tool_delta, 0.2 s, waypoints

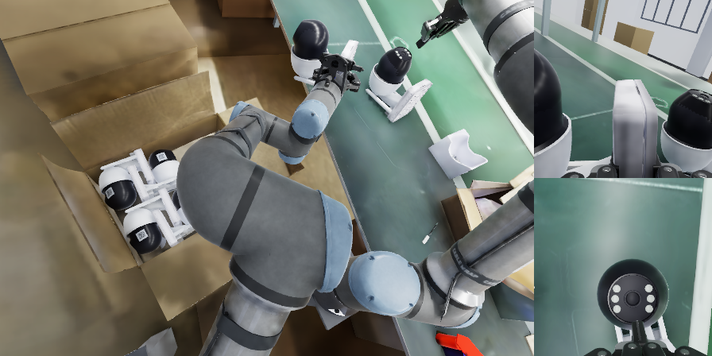R 580 503 688, -6 99 13, 92 0 38, 0. L 351 571 603, 49 26 83, 86 -26 -43, 25. Camera 736, 19 91 38, 98 -21 0

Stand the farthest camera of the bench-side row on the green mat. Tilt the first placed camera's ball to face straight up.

R503499475500499500501 L469562541484516518475
